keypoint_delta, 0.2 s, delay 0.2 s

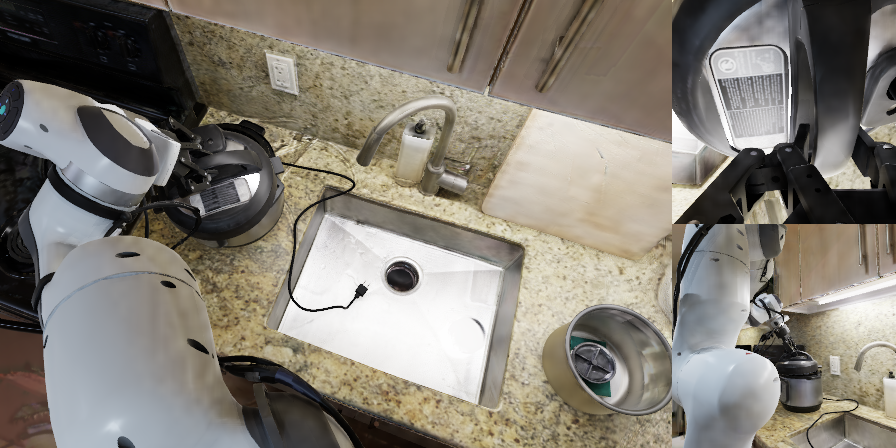R -227 659 451, 37 85 38, -33 -26 91, 28. Camera 1114, 0 89 45, 100 0 0

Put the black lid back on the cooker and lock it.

R482489558492492525510506474
